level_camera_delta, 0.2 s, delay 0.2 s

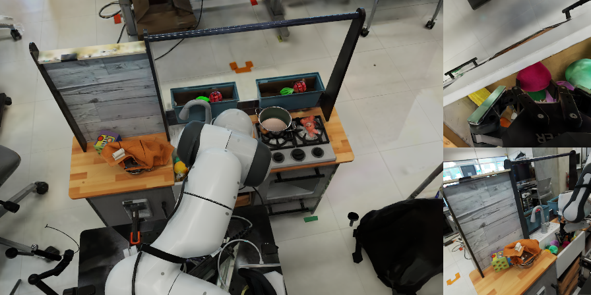R -12 1321 732, -3 100 3, -96 -4 29, 53. Camera 1271, 0 84 54, 100 0 0

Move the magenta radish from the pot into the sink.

R508504503502503498460
